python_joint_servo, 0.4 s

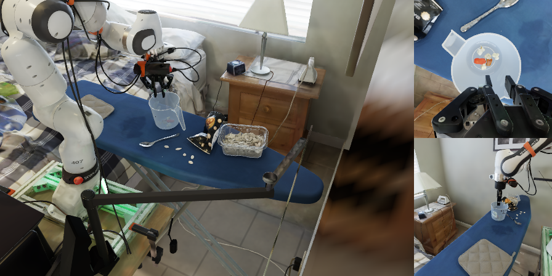R joints -8 -18 -2 -148 -4 133 -26, 420 -78 136, 4 -3 -100, -33 94 -4, 29. Camera -690 -792 914, 72 32 -61, 41 -91 0
arm.servo_j([-0.141, -0.317, -0.029, -2.585, -0.064, 2.324, -0.456])
arm.gripper.move(0.029)

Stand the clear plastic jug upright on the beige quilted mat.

arm.servo_j([-0.125, -0.444, 0.106, -2.715, -0.191, 2.349, -0.319])
